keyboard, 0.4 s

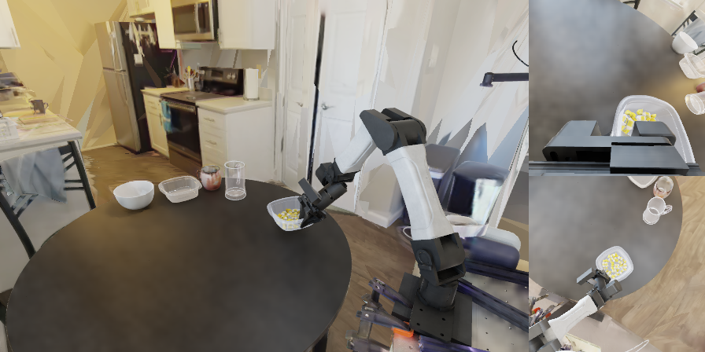R 131 558 834, -73 68 -5, -38 -34 86, 14. Camera 625, 0 41 91, 100 0 0

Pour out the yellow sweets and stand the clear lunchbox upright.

> x14
